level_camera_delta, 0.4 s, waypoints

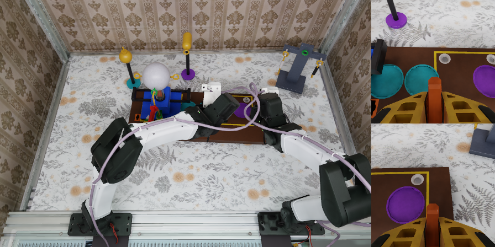R 242 846 538, 4 63 78, 100 1 -6, 9. L 69 828 547, 9 61 79, 100 -8 -5, 10. Camera 959, -2 87 50, 100 3 0

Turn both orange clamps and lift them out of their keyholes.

R500500500500500500491 L499525504495501507490
